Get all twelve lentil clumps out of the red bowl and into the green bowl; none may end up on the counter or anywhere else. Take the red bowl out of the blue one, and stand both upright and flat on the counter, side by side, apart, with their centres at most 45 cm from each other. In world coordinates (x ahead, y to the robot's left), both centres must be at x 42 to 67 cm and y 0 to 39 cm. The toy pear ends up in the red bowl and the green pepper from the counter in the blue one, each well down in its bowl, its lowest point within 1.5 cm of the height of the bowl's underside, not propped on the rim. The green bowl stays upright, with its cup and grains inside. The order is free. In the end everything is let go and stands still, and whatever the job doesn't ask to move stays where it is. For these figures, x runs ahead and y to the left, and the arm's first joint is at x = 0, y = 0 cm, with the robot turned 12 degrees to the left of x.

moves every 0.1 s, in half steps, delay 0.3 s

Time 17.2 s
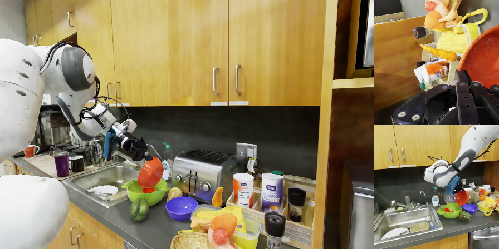C506 R462560444575552459466583544002e418476364

R518542421537514537499
R520544422538514536499
R520546425538516536499
R522548426540516537499
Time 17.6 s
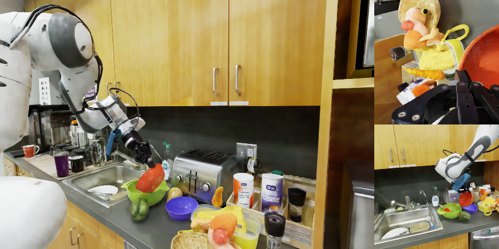C506 R466565433559572464455567559002e424466350

R520548428540516537499
R519548429538514538499
R518548431537512537499
R516550432537512537499
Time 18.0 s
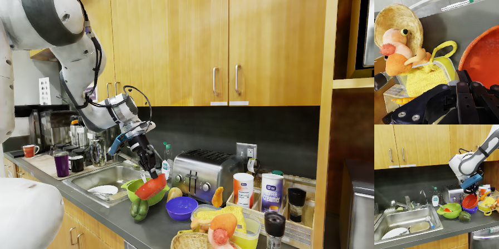C506 R470572423541587473452546574002e428460335

R514554435537512537499
R513558440537512537499
R511562444537512537499
R510568448537512534499
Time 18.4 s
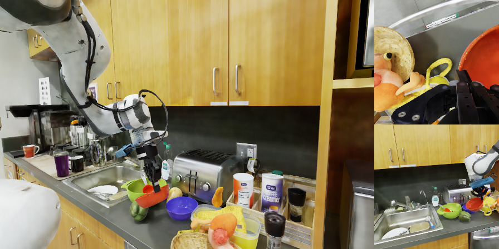C506 R473581413520597485452523585002e431457324

R511574454535512533499
R509556468529508522499
R509554481521506515499
R505552494518504510499
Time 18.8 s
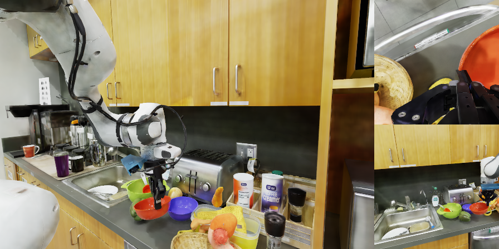C506 R474592404499600501458499591002e433457318

R504554501515502507499
R509554502510502504499
R515540505
R516534509
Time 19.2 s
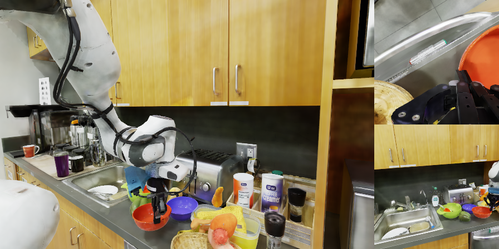C506 R473599400489599512463485592002e434457318

R516528512503496497499
R515526513
R518526513
R522524514502498494499
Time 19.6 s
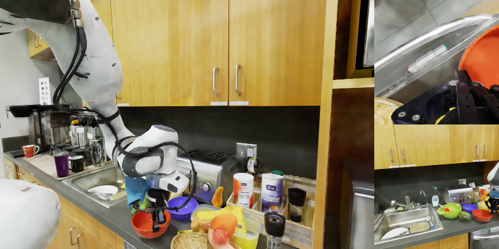C506 R472605399487598514465483592002e435458323

R521520515502498494499
R522520517501498493499
R522520517501496493499
R521514518501496493499
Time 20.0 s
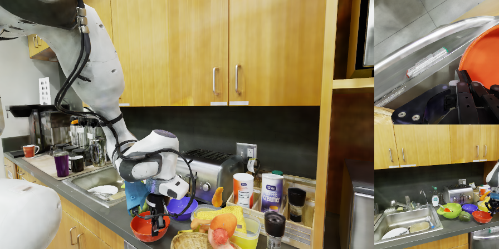C506 R471608398486598514465481592002e435458327

R521510518501496493499
R521506518501496493499
R518504519501496493499
R518502519502496494499
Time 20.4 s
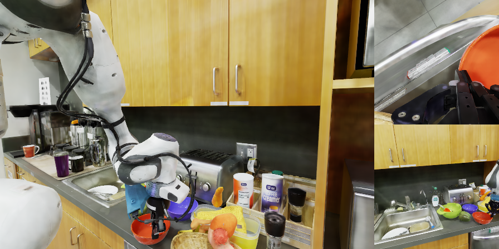C506 R472610398486598514465482592002e435459329

R518502519502496494499
R517502514
R511504509
R506504505
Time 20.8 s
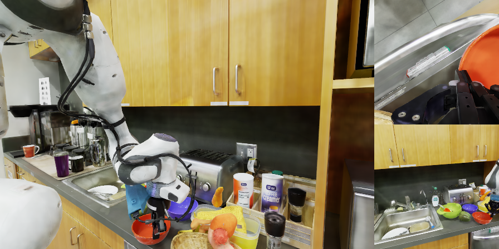C506 R473610399487598515464481592002e435459330

hold
hold
hold
R498496499
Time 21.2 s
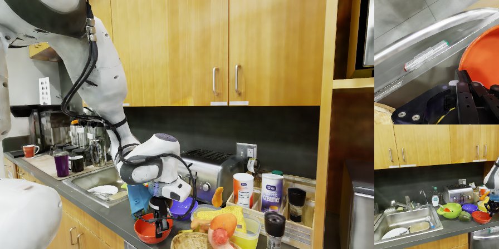C506 R474611401489598515463482591002e435460332

R498496499
R498496499
R498496499
R498496499
R498496499
R498496499
R498496499500500500540
R498496499500500500540
R502472501500500500540
R505448504500498500540
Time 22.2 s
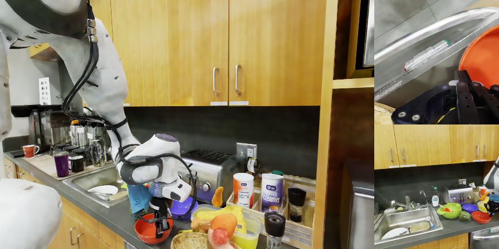C506 R474611401489598515463482591004e435460332

R509438526503496500540
R509434548507494501540
R510442559506492502536
R512458571506490502528
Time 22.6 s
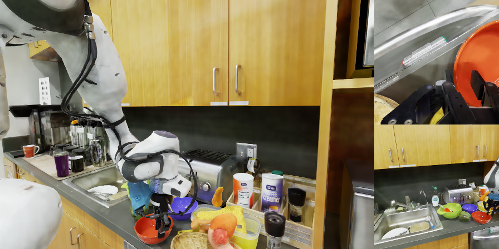C506 R475606403491598516461482590039e435459329

R513474580504488501519
R509486584506486500510
R508496592504484498500
R510504596504484498500
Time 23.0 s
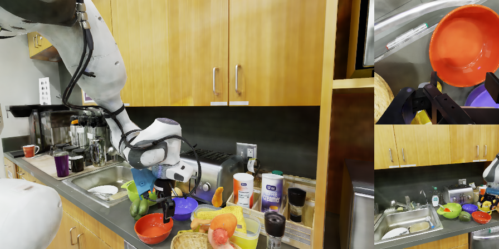C506 R478597413491597522458476587074e435458326

R511508597503484500500
R512510600503484500500
R515512602504484498500
R513512601504484498500
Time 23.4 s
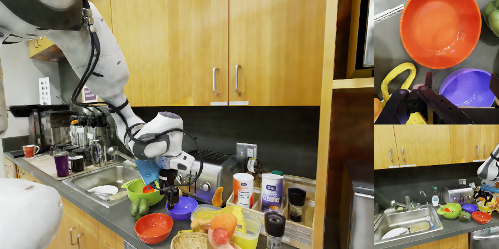C506 R479593426491596528451472583076e435459332

R513514601504482498500
R515516602506482500500
R514516600506484500500
R514522600504484501500
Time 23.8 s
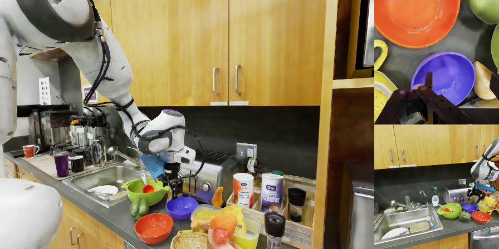C506 R481591440492594532445469578076e435462340

R514526594504484501500
R511530586503486500500
R508532573502488501500
R504532554500490503500
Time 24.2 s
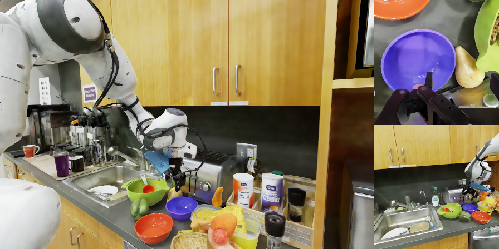C506 R483589454492593536439466572076e435466348

R502534544499492504500
R501534535499492504500
R501534533499492504500
R498534530499494504500
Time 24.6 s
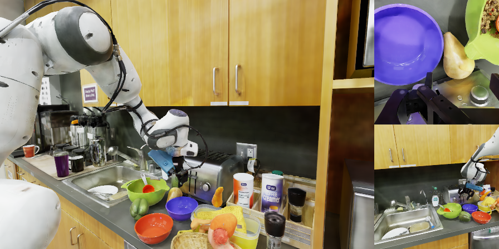C506 R484590462492592538436465569076e436469354

R498534527499494504500
R496534526497494503500
R496534526497494503500
R496534523497494503500
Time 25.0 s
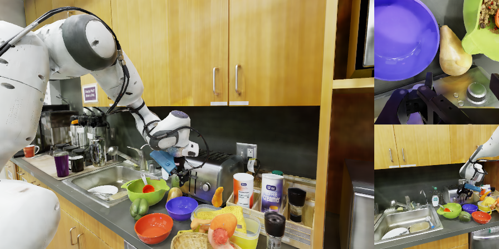C506 R485591466491591540435465567076e437471357

R496532517499494504500
R496530510498496506500
R496528507496496505500
R496526505496496505500
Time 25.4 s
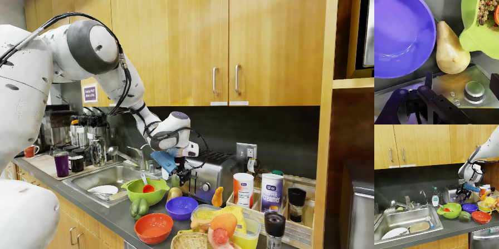C506 R485592469491591540434465566076e437473359

R493526505496496505500
R495524503
R497518503
R500510503
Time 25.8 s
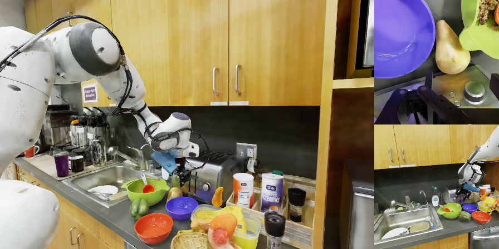C506 R485593469490591539433464565076e438474360

hold
R500496500
R498494499
R497496497
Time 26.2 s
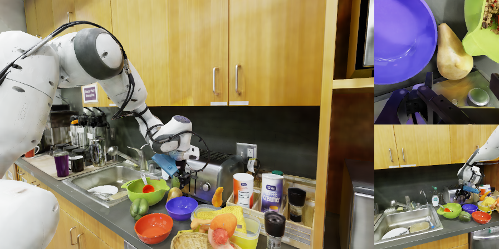C506 R485596470489592538433465565076e438475362

R497496497
R498496496
R498496496
R498496496
R498496496
R498496496
R497516513504498498500
R498534530505496497500
R499554538505496497500
R509566542505498494500
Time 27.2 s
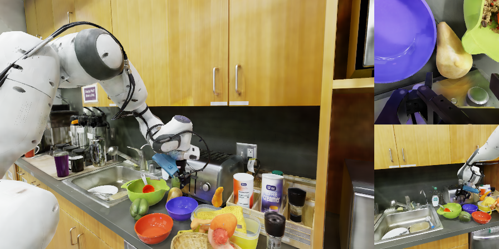C506 R484596470488591539433464565076e439476363

R514568541504500493500
R517558536504500493500
R518548531502500494500
R518540528502500494500
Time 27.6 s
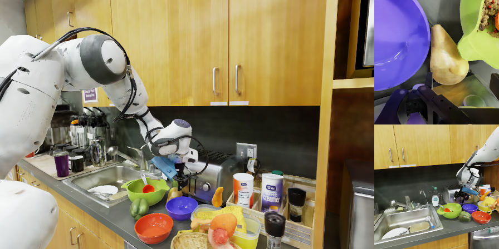C506 R482601473486591540432462563076e440478365

R519536527502502494500
R516534524502502494500
R514534523502502494500
R514530520502502494500
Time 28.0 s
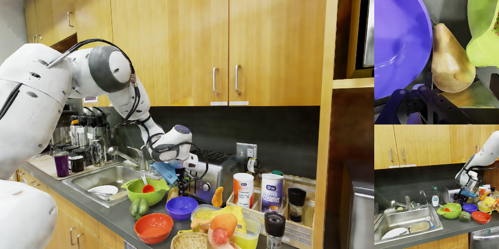C506 R482606476486591540431462562076e441482369

R514530520502502494500
R514530520502502494500
R514526517502502494500
R515524516502502494500
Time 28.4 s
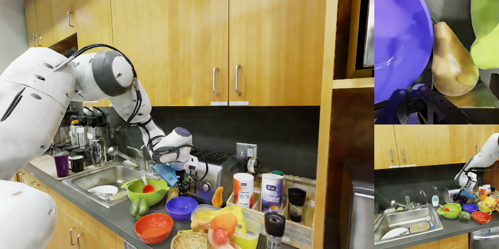C506 R482609477486591540431462562076e441484370

R514520515502502494500
R515516513502502494500
R515516513502502494500
R514514512502502494500
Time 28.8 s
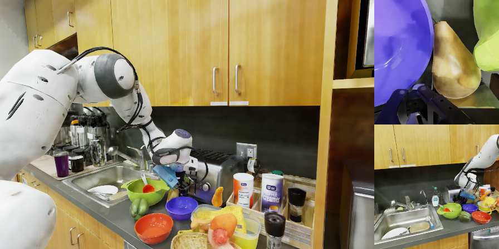C506 R482610478486590540431462562076e442485371

R511514509
R506512508
R503506505
hold
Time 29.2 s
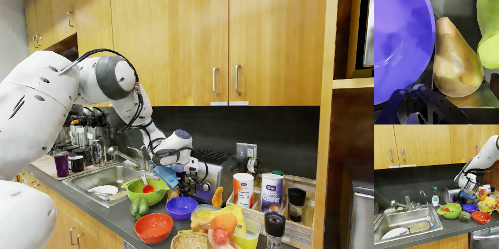C506 R484611479488590541431463562076e442486372

hold
R500496497
R500496497
R498498496
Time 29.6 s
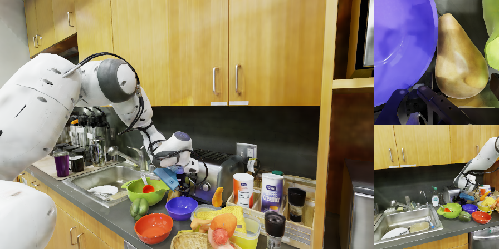C506 R484613479489590541431463562076e442487373

R498498496
R497498497
R497498497
R497498497
R497498497
R498498496500500500460
R498498496500500500460
R498498496500500500460
R498498496500500500460
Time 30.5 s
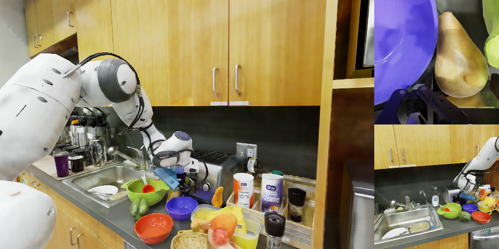C506 R484612480489590541431463562073e442487373

R498500496500500500460
R498500496500500500460
R500500497498500499460
hold
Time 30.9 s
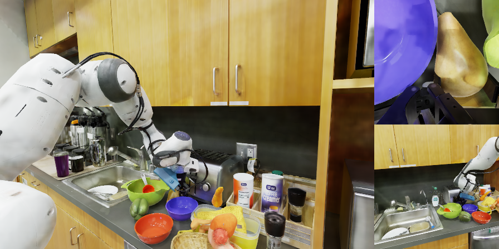C506 R484612479489590542431463562058e442487373

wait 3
R497496492
R495490488
R496480483502506501490
R499470480505512504490
R508460478505512504490
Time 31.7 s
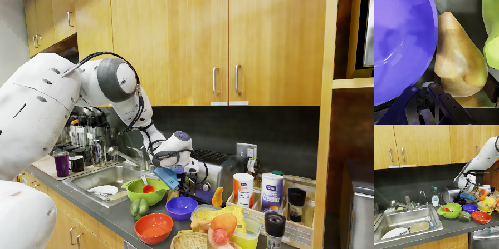C506 R484612479489590541431463562058e442486372

R517454478503512505490
R525450474502510504490
R530450471500508506490
R531452464500506506490
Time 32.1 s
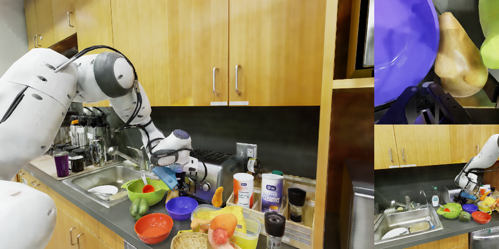C506 R485608476490590543433462564058e442483369

R530454460498504506490
R526454451496502507490
R524452444496500507490
R519448432493500508490
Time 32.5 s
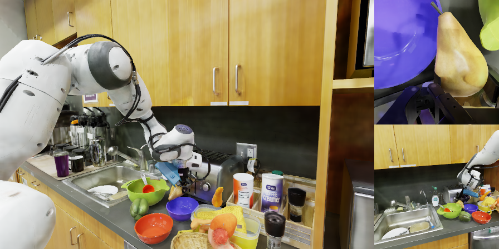C506 R490602472492589545436461566058e442479365

R516448427493498508490
R510452430493498508490
R507458437493498508490
R501470456495498506490
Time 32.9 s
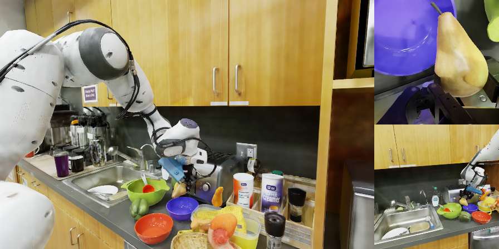C506 R494596464491590543436461566058e442474359

R497478463495498506490
R495484469495498506490
R496486470495498506490
R499484473496498505490
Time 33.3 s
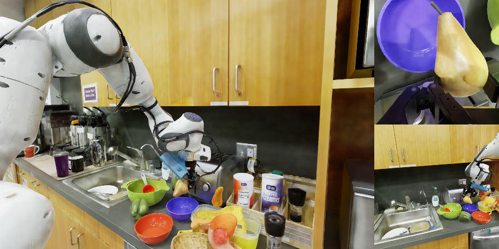C506 R495591456490590542436461566058e442470353

R501484474496498505490
R501482477496498505490
R501482477496496505490
R503484479496496505490
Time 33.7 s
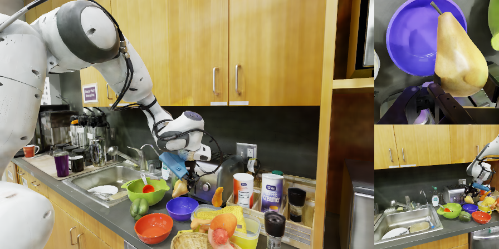C506 R495590453489590541436462566058e441468350

R503486484
R504488490
R502490494
R503492497
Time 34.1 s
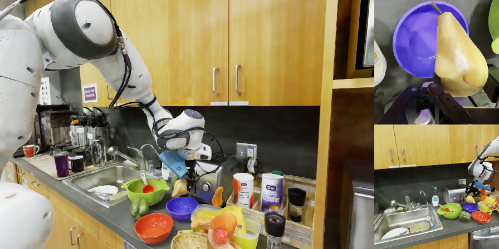C506 R495589450488591540435462566058e441467348

R504492498
R504494501
R505496504
R502498507
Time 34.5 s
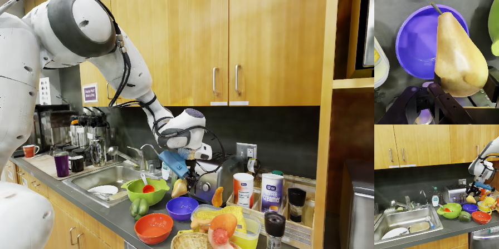C506 R494588449486591539434462565058e441466347

R502500507
R502500507
R502502504
R502504504
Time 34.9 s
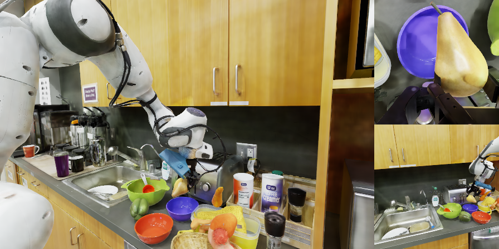C506 R495587449486591539435462565058e441466347

R500504503
R500506503
R500506503
R500504503
R500504503
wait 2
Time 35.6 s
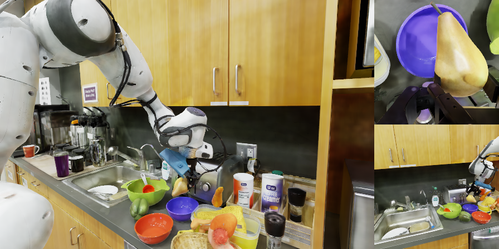C506 R495587449486591539435462566058e441466347

hold
hold
hold
R482506481496494499490
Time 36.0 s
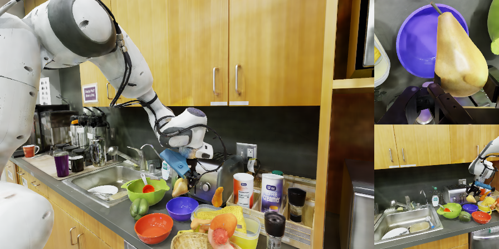C506 R495588449486591539435462566058e441466347

R463512463492486501490
R445518442487480500490
R431518424486476501490
R427514419486476501490
R424510413487476502490
R421508411487474502490
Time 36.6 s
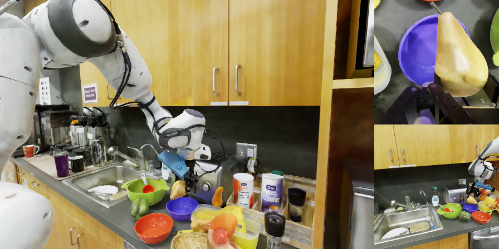C506 R490592445484593532430466563058e440466347

R424508413487474502490
R424516416487472502490
R423524421487472502490
R429528426489474501490
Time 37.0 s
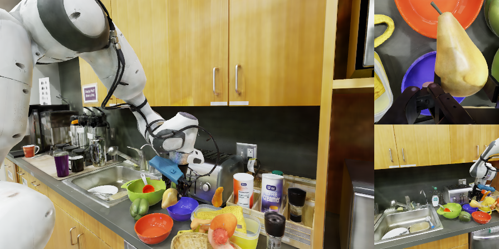C506 R481595435480595522423471557058e439464343

R443536443492478501490
R456538459496482502490
R470536474499486502490
R482536481500488500490
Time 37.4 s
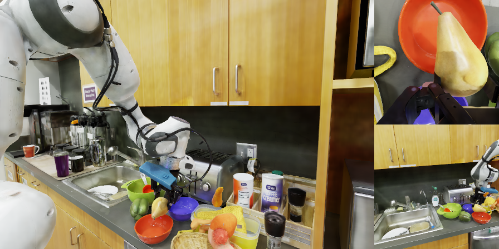C506 R471601426477597512417474550058e437463342

R491528489501492498490
R494526495503494500490
R498522499
R499522502504498498490
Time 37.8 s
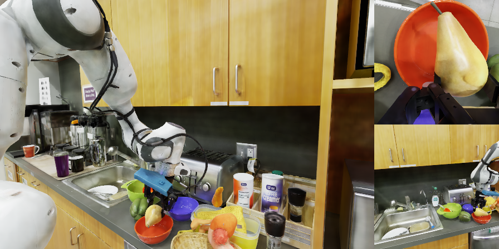C506 R467605423475597508415475546058e437464343

R500522503507498498490
R499522504507498498490
R499520504506498500490
R500518503
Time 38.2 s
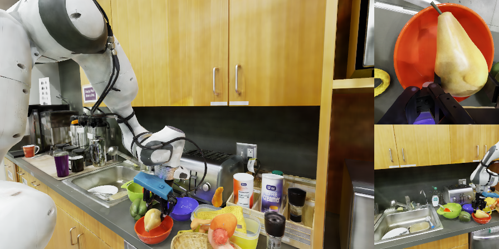C506 R467608422475597506414475545058e437465345

R502512504506500500490
R503508505507500498490
R505504507507500498490
R505502507507500498490
